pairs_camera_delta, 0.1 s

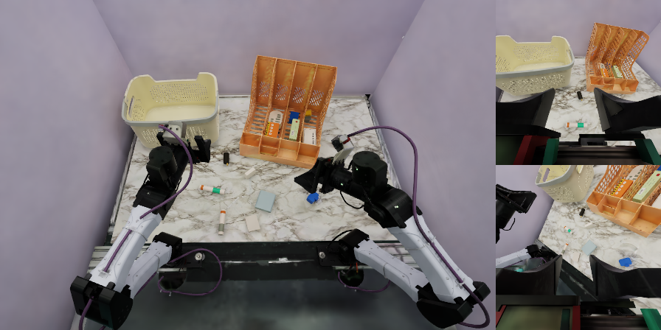R 171 34 758, -65 -35 67, 75 -13 65, 58. L -169 -81 814, 23 -79 57, 96 11 -24, 86. Camera 944, 0 -50 -86

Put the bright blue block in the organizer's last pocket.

R: position x=+23 y=+5 z=+37 rotation rx=-3.9 ry=+14.1 rz=+12.1 grip=-1
